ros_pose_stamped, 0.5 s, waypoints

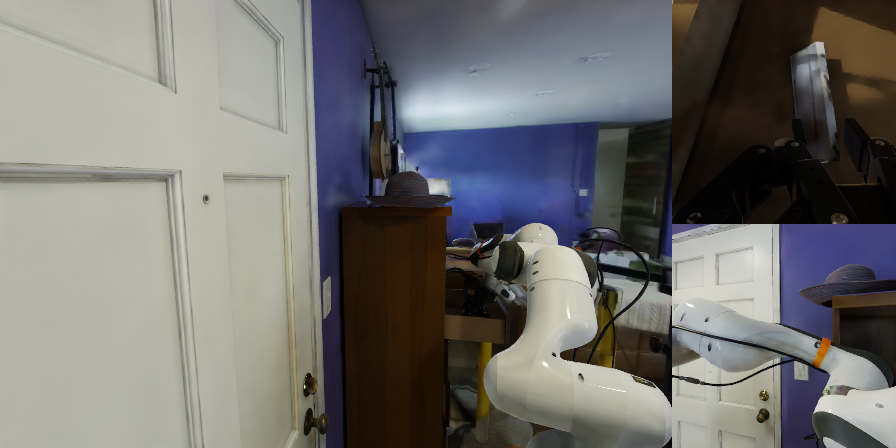R 715 241 -468, -12 51 -85, 86 49 17, 34. Camera -623 96 101, 87 47 -13, 47 -88 -3
pose: {position: {x: 0.7145, y: 0.2409, z: -0.4681}, orientation: {x: -0.466, y: -0.843, z: -0.200, w: 0.180}}
gripper: {position: 0.0341}

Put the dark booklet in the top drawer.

pose: {position: {x: 0.7084, y: 0.2421, z: -0.3985}, orientation: {x: -0.476, y: -0.827, z: -0.210, w: 0.214}}
gripper: {position: 0.0338}
